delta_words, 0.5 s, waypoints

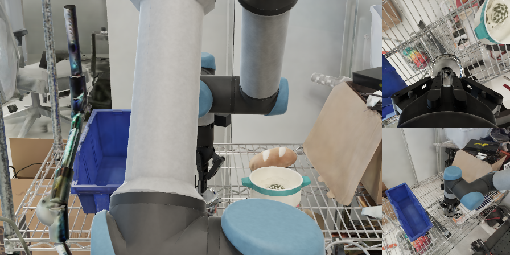R 13 601 1230, 0 100 -1, 88 0 -48, 16. Camera 665, 0 35 94, 100 0 0

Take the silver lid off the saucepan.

R up 9 away 2 tipaway 0 close 16
